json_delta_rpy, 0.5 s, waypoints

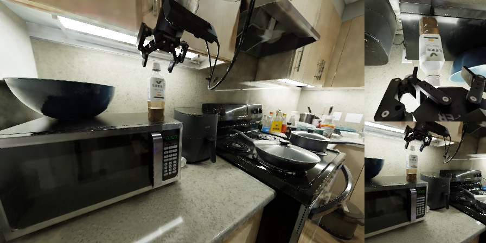R 674 297 470, 64 10 -77, -11 99 3, 87. Camera 265 422 383, 85 -48 -21, -48 -87 5

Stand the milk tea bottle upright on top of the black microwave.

{"arm": {"position": {"x": -42.0, "y": -10.6, "z": 37.6}, "rotation": {"roll": -1.7, "pitch": -0.9, "yaw": -1.0}, "grip": 1.00}}
